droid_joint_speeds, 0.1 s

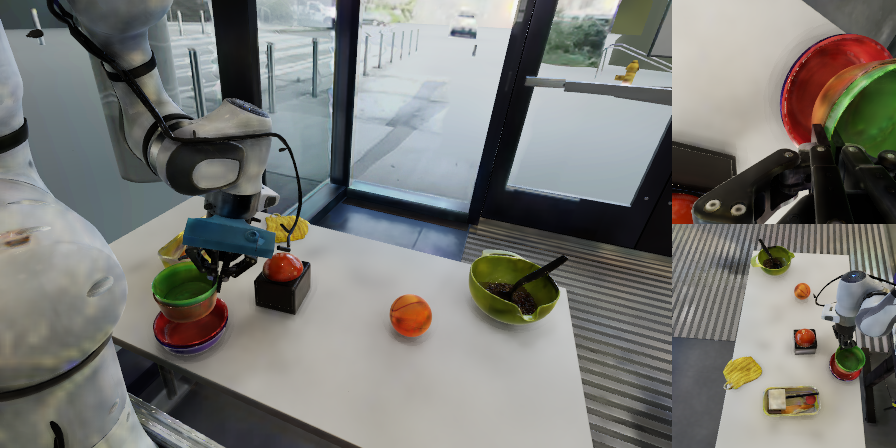R joints -15 -3 28 -162 34 154 -50, 320 91 129, -12 21 -97, -48 84 24, 5. Camera -116 -325 599, 80 32 -50, 39 -92 3

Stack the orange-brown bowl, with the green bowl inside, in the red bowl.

[-0.01, 0.00, 0.01, 0.00, -0.01, 0.00, 0.01, 1.00]
